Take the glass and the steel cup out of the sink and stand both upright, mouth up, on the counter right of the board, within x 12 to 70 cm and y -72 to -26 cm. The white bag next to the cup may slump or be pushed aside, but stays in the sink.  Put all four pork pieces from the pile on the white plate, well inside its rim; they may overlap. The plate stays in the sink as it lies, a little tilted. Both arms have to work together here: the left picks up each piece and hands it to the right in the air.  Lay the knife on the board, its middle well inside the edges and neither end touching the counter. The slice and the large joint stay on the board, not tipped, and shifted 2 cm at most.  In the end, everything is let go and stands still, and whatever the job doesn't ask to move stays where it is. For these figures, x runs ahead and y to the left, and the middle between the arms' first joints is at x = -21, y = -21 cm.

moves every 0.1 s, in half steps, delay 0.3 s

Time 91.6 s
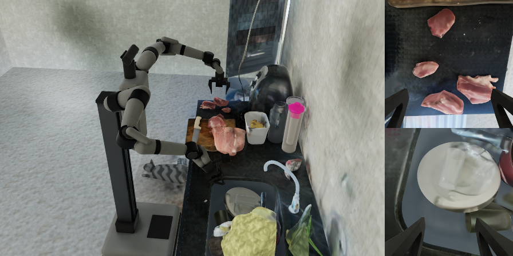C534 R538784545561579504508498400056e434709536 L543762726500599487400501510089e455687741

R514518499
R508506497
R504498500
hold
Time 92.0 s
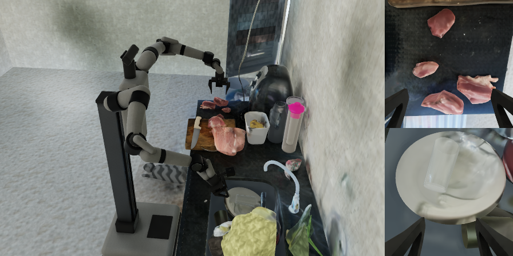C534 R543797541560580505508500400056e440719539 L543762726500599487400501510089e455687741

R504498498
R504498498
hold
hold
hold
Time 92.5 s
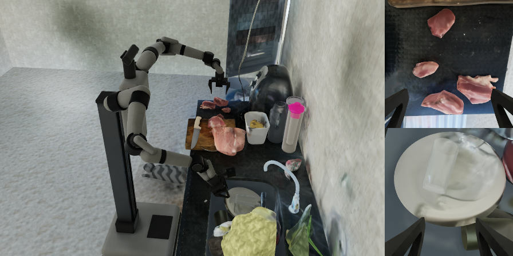C534 R544797541561579505508500400056e440720539 L543762726500599487400501510089e455687741

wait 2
R518512522500508498518
R537524542500518498518
R550546557502524500510
R558560550504526502500
R547560527502520502500
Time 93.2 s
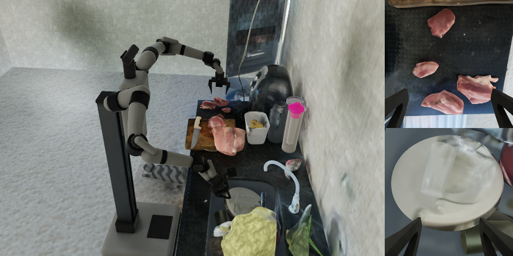C534 R545797541562579503505499400064e441721540 L543762726500599487400501510089e455687741

R538552518502512502500
R537538504500506500500
R538530500
R536526500
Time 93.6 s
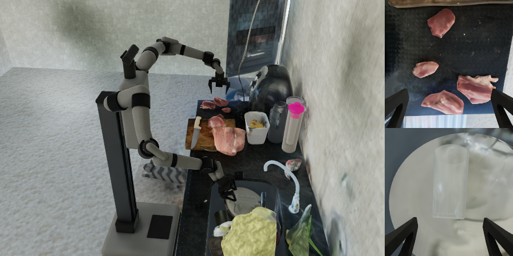C534 R556811550561579493488501401073e452735552 L543762726500599487400501510089e455687741

R533524509
R521510508
R507502507
hold
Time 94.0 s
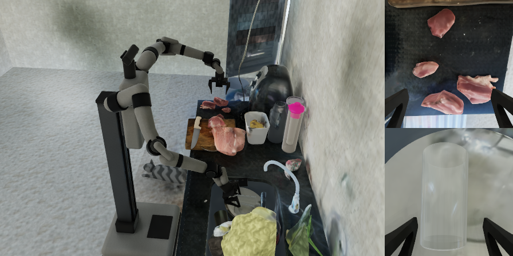C534 R561819548560579491485500401073e460738560 L543762726500599487400501510089e455687741

hold
hold
R500500502500500502460 L498500500500500500491
R500500502500500502460 L500500500500500500491
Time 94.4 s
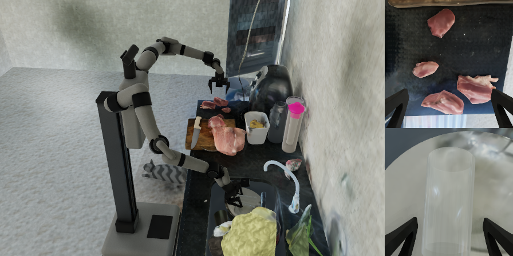C534 R563819548561579491485500401073e462738562 L543762726500599487400501510089e455687741

R500500502500500500460 L500500498500500500495
R500498500500500500460
R500500498500500500460
R500500498500500500460
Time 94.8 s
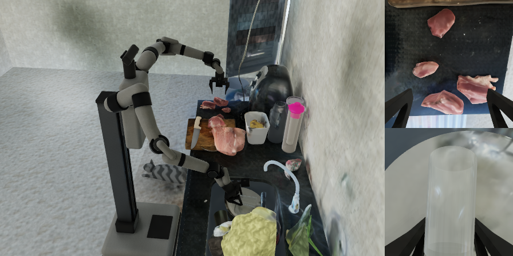C534 R563820549561579491485500401049e462738562 L543762726500599487400501510080e455687741

R494468501 L498494484488500501500
R486440501 L493490471478500502500
R477414496498492496490 L486482447460500504500
R465416494500486496490 L481478436448498505500
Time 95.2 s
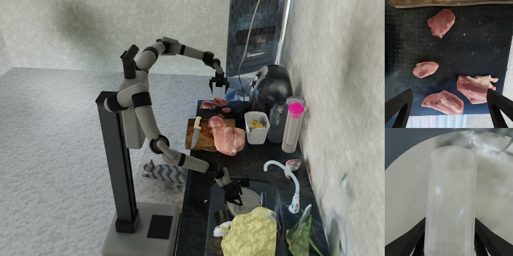C534 R563819549561579492485501401049e461738561 L543761725499599486400501510080e455687741

R447404497505466493490 L479478430443498508500
R434394505509450489490 L478478426441498508500
R425390514510442485490 L480476426441498508500
R428388524510442481490 L478476426441498508500
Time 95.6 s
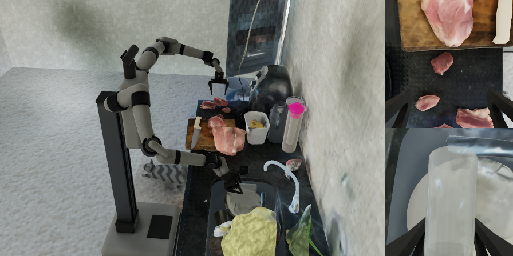C534 R562802552565576497491504400049e455733552 L541757713498592461401502510080e454686741

R434412545510442483490 L478478424439500508500
R441434552510442485490 L478478424441500508500
R446454560512442485490 L478484422439500510500
R451458567514440484490 L477486416437502509500
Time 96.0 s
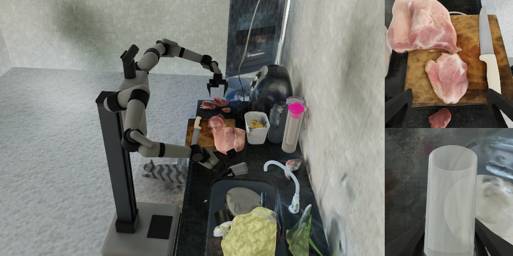C534 R548776559567566535538510408049e437712537 L537749695495562421400502509080e454691742

R453462573512440483490 L479490416439502508500
R454462581514440482490 L477492416441502508500
R455456587516438480490 L479492394464502506500
R457458587514440480490 L477496372488502503500
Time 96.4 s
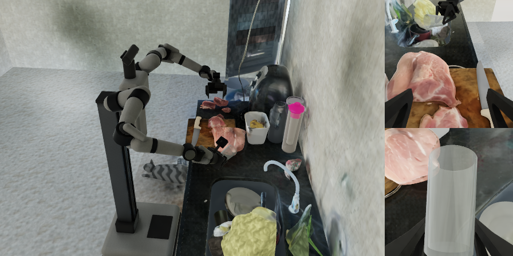C534 R538766573551555567574512434049e431703535 L534743679493522403400502507080e456698742

R461462590516440482490 L480494361
R465462590518440482490 L486496365
R481462592513462487490 L488504385
R495466591505486493490 L485506399
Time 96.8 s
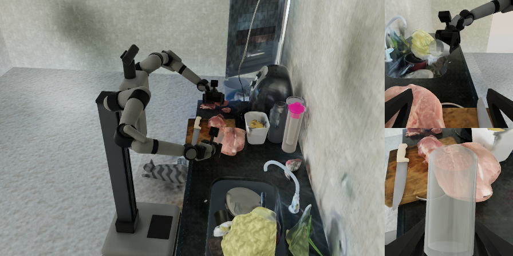C534 R529759587526544586594507467049e432705535 L529743660492500400400499508080e459706741

R500470576502496496490 L495502432
R504472560 L495500454
R507490525 L498504480
R501496512 L497506494
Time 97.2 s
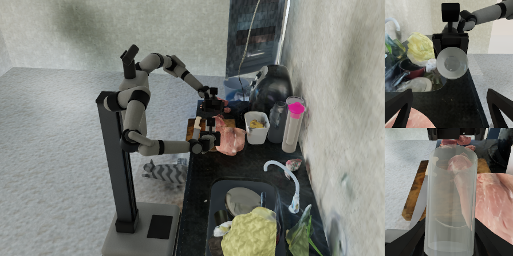C534 R524753607503536593600501496049e436713536 L527743635491500400400500509080e465712736

R500498504 L500504498
R500498504 L500504498
R500498504 L500504498
R500498504 L500504498
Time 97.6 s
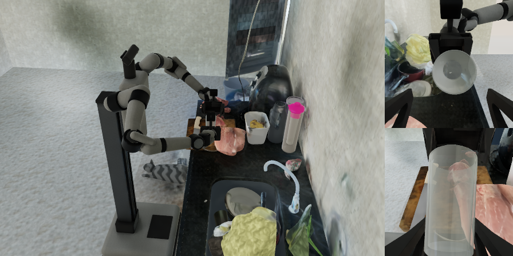C534 R525751612503536593600500496049e438714537 L527743631491500400400501509080e467714734

R500498504
R500498504
hold
hold
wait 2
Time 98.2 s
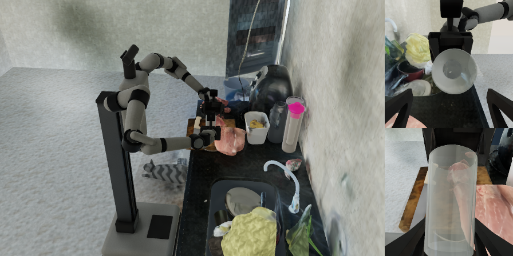C534 R525751612504536593600500496049e438714537 L527743631491500400400500509080e467714734

L494500481
L488498461
L483494450
L487492451
L492496461
L493496467
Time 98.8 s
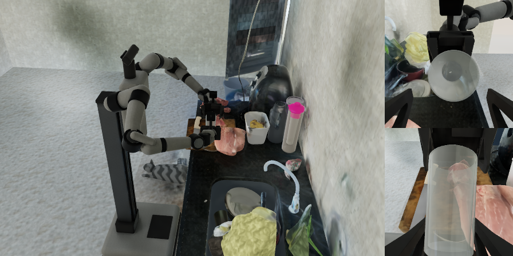C534 R525751612503536593600500496049e438714537 L526744628492501400400500508080e468715733

L496496480
L499496492
hold
hold
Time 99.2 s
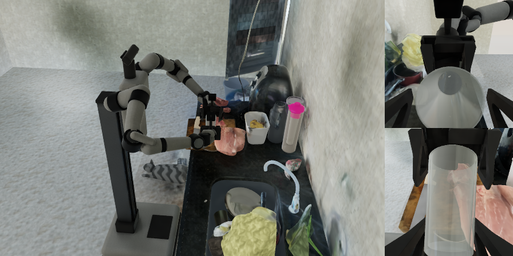C534 R525751612503536593600500496049e438714537 L524743619492500400400500508080e470717730

L500500502500500500460
L500500502500500500460
L500500502500500500460
L500500502500500500460
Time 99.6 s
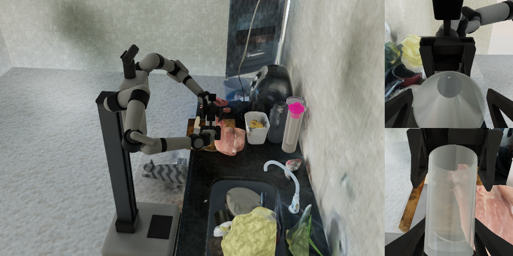C534 R525751612503536593600500496049e438714537 L524743618491500400400500509072e471717730

L500500500500500500460
L500500500500500500460
hold
hold
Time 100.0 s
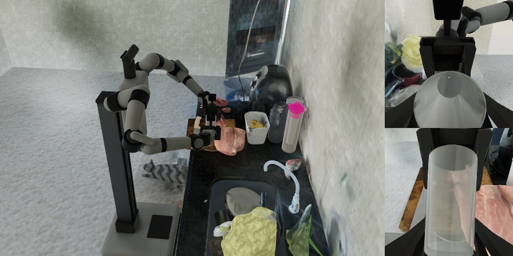C534 R525751612503536593600500496049e438714537 L524743618491500400400500509054e471717730

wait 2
R500500500500500500527
R500500500500500500527
R500498500500500500524
R498500500500500500506
R500502498
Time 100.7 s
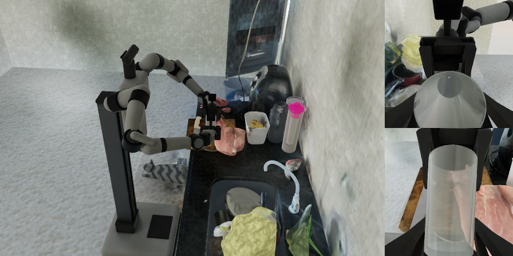C534 R525750612504536593600500496059e438714537 L524743618491500400400500509054e471717730

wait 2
R498490466
R497480436
R501484395488502501500
R507496373478504500500
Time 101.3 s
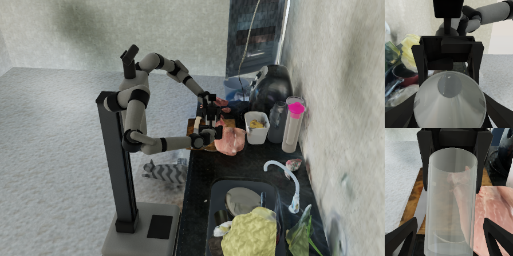C534 R525750612503535594600500497074e438713537 L524743618491500400400500509054e471717730

R513520376456504501500
R518538387438506498500
R521546393434506501500 L497508494512496501490
R521548393434506501500 L495518486526492501490
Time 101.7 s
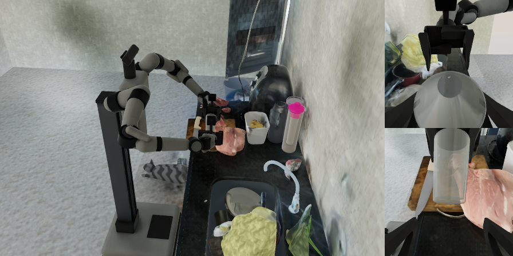C534 R524748597503541591600502496074e435707535 L524743618491500400400500509054e471717730

R523550391434508501500 L489526475544488501490
R522548399436506501500 L491532469556484500490
R520550399436504503500 L491530467560484500490
R518556400436506503500 L490532461560484500490
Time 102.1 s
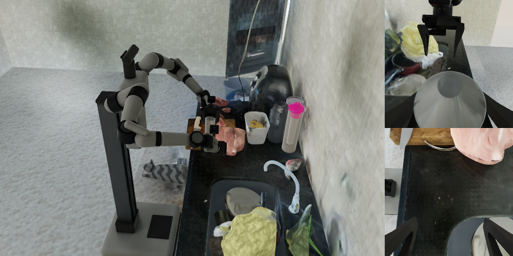C534 R528759573505578562600499493074e435701535 L523746617494509401400497506054e471715730

R519552408438506502500 L486530457561486502490
R517550414438506502500 L481526454561486502490
R518560418450504501500 L486526457561486502490
R518568420462504502500 L488528461561486502490
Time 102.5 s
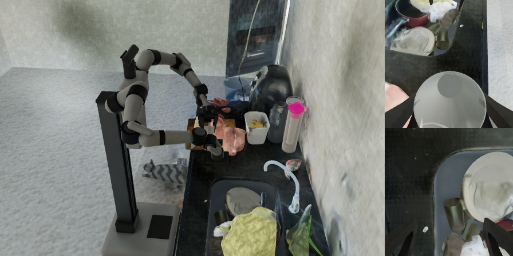C534 R533770549507599512599494491074e438703537 L522758612507557418401495488054e477704723

R510582425480504502500 L483546453540492500490
R508592443 L476562440518500500490
R500580464 L479566456506500501490
R501556476 L488558477
